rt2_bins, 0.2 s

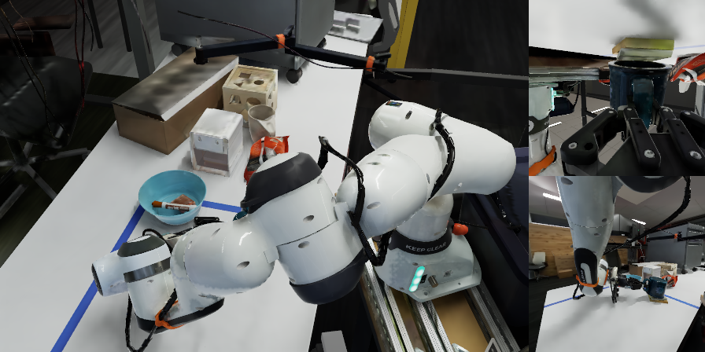R 159 350 91, 49 -85 -20, 87 50 2, 24. Camera -671 390 987, 74 -9 -66, -12 -99 0

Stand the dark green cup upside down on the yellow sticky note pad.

0 128 128 127 129 128 129 255
